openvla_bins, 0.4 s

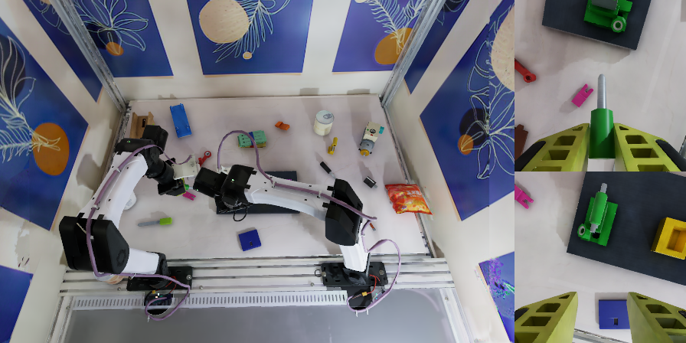R -76 94 885, -9 20 98, 97 -22 14, 37. L -240 49 903, 29 41 87, 26 83 -48, 16. Camera 949, -2 -51 -86

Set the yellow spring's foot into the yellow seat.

159 134 109 113 100 102 103 160 134 147 126 134 167 0
